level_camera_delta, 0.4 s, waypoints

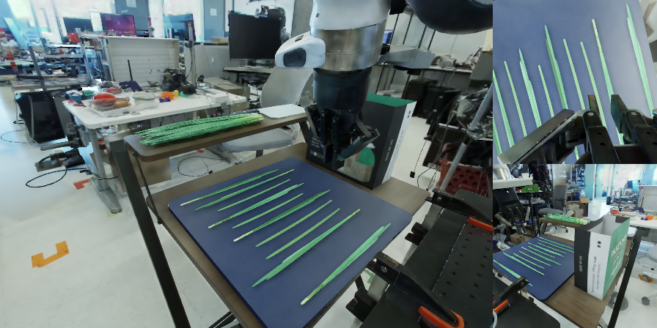R 165 186 392, 20 96 20, 43 10 -90, 21. Camera 361, 2 46 89, 100 -4 0

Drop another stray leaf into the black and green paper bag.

R486623493498472483499
